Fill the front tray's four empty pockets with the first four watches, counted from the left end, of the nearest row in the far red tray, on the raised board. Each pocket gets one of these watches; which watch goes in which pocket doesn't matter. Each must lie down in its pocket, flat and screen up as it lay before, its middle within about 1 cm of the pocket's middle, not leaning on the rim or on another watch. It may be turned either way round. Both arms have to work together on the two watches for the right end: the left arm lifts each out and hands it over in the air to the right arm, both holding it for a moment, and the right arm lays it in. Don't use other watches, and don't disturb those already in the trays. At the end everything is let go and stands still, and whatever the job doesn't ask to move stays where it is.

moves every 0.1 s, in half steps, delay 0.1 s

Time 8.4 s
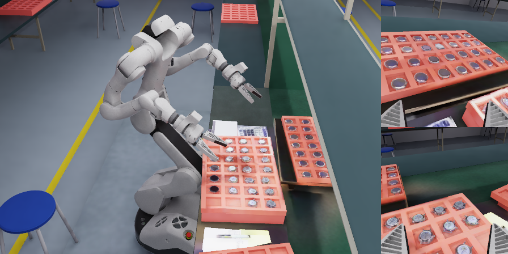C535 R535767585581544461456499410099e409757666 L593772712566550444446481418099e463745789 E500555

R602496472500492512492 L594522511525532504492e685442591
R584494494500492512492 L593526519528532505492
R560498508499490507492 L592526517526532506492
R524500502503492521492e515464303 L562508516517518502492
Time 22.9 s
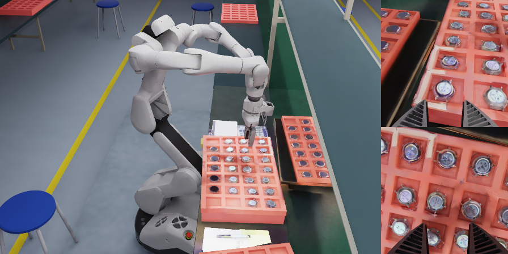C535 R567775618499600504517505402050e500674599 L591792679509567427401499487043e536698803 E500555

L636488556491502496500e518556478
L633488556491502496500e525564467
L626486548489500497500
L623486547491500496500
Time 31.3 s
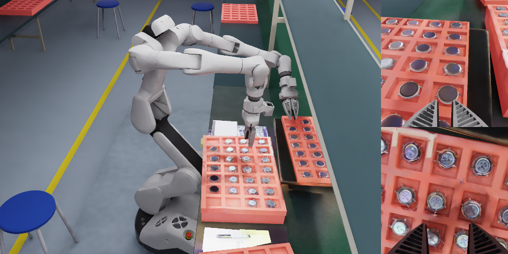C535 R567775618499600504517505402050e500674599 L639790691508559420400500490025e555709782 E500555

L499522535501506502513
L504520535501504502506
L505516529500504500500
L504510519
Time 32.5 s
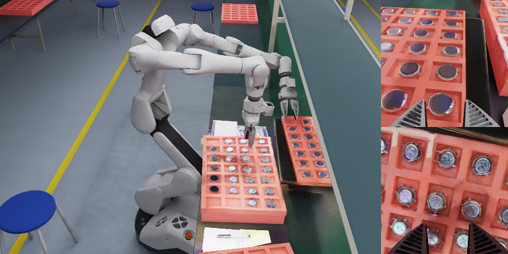C535 R567775618499600504517505402050e500674599 L639796700504560420400499494047e559709776 E500555

hold
hold
hold
hold
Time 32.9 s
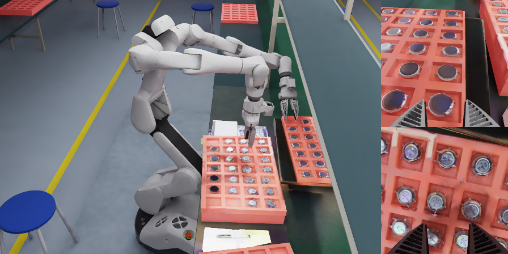C535 R567775618499600504517505402050e500674599 L639796700504560420400499494047e559709776 E500555

hold
L500500500500500500495
L500500500500500500495
hold
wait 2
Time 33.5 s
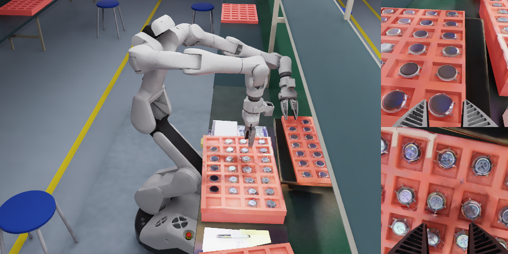C535 R567775618499600504517505402050e500674599 L639796700504560420400499494042e559709776 E500555

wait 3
L503506494500498500500
L505514488500496500500
L503524477500492500500
L503536473501490502500
L497534479501492502500
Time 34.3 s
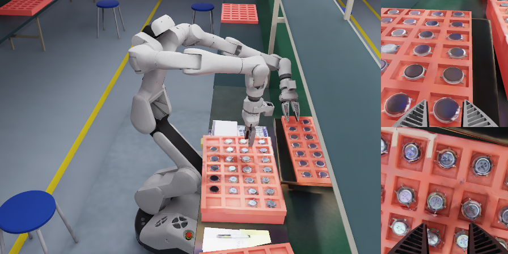C535 R567775618499600504517505402050e500674599 L641798697508560420400501490042e558710776 E500555

L496528481
L497524486
L499524487
L499516487
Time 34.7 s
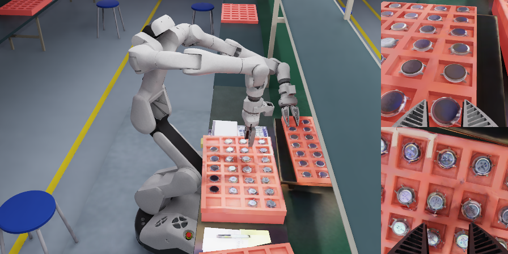C535 R567775618499600504517505402050e500674599 L641803694510560420401500487042e558712775 E500555

L501514490
L500508496
hold
hold
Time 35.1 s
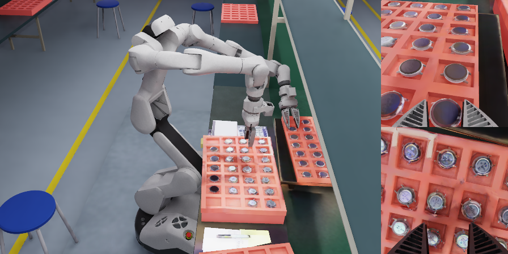C535 R567775618499600504517505402050e500674599 L641805692510560420401500487042e559713773 E500555

L498504501
L498504501
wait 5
L498502501
L498504501
hold
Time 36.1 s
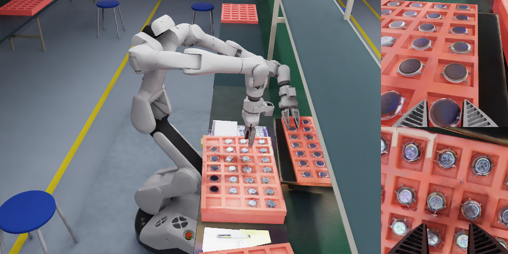C535 R567775618499600504517505402050e500674599 L641805692510560420401500487042e559713773 E500555

hold
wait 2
L499500498500500500495
L500500500500500500495
L500500500500500500492
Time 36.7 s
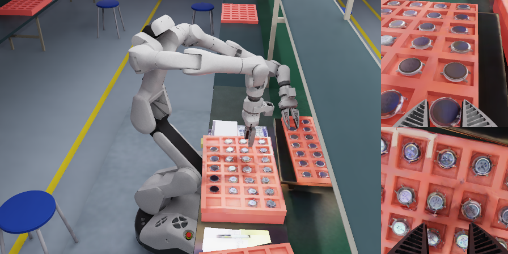C535 R567775618499600504517505402050e500674599 L641806692510560420401500487040e559714773 E500555

L500500500500500500495
L500500500500500500495
L500500500500500500506
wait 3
L500486500
L500474500
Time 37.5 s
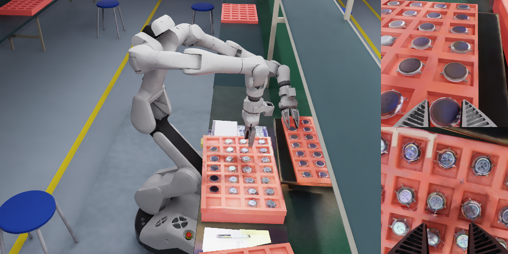C535 R567775618499600504517505402050e500674599 L641806692510560420401500487039e559714773 E500555

L503448501
L503430501
L488434491
L473446481
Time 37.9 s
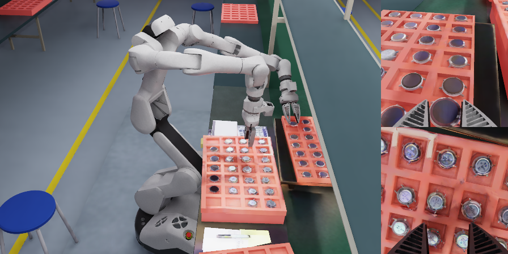C535 R567775618499600504517505402050e500674599 L640794691510559420401500488039e556709780 E500555

L439474461
L416494444503496501500
L394510434
L385514432
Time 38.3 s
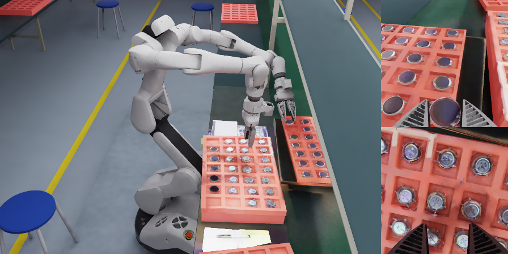C535 R567775618499600504517505402050e500674599 L632787682512559420401501486039e552704788 E500555

L385510427502500503500e471510526
L389506425501498502500e472524520
L375522426
L376516423503500505500
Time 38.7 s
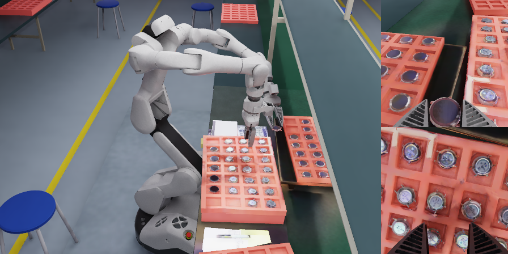C535 R567775618499600504517505402050e500674599 L612786667514559420401502484039e546704794 E500555

L388502421
L390498420501498502500e488564486
L392500419e489578476
L392504419499498503500
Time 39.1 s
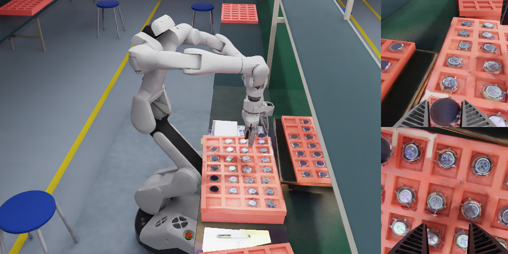C535 R567775619499600504517505402050e500674599 L587788649515560421402501482039e544714792 E500555

L413496420
L431490419
L453488421
L464486424
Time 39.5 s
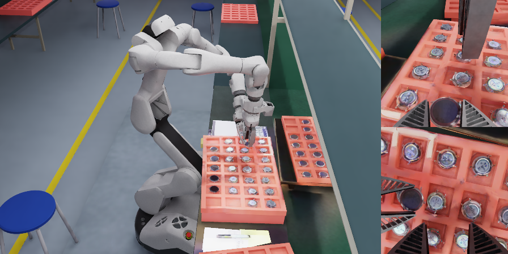C535 R567775619499600504517505402050e500674599 L570790634514561422402499481039e544727783 E500555

L483486445
L495492466
L503498485e497516483
L504498495e495510491
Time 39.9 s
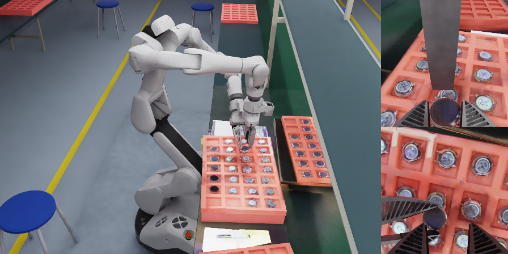C535 R567775619499600504517505402050e500674599 L566788624514560421402499482039e546734774 E500555

hold
L499504503
L502502503
L502502503
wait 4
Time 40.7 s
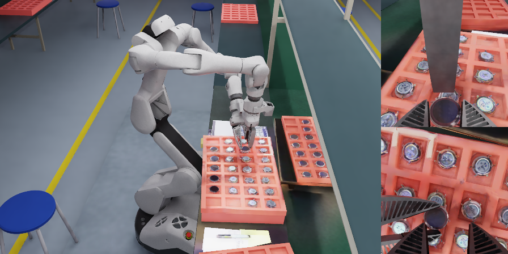C535 R567775619499600504517505402050e500674599 L566788624515560421402500481039e545735773 E500555

R500512504
R498524508501500497500
R495540516e494494494
R494548517e500494500
R502536524
